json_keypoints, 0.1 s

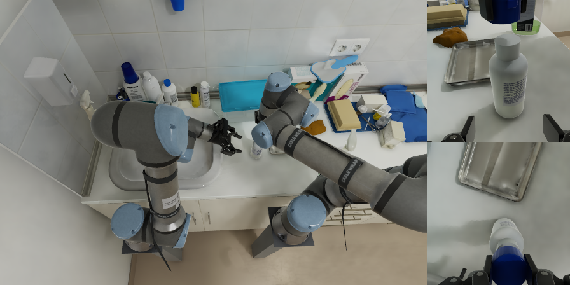R 348 -209 176, 0 0 -100, -94 -34 0, 37. L 357 -126 81, -7 -85 -52, -99 11 -5, 75. Camera -195 12 1015, 52 -1 -85, -4 -100 -1
{"right": {"points": [347.2, -209.1, 296.4, 374.6, -199.2, 176.6, 320.8, -218.7, 176.3]}, "left": {"points": [365.8, -24.2, 142.8, 310.2, -121.1, 78.4, 404.2, -131.7, 82.8]}}

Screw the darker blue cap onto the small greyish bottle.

{"right": {"points": [346.7, -208.3, 296.3, 356.0, -204.4, 176.3, 336.9, -211.8, 176.3]}, "left": {"points": [363.1, -26.7, 139.9, 306.8, -125.1, 78.3, 400.9, -134.9, 80.5]}}
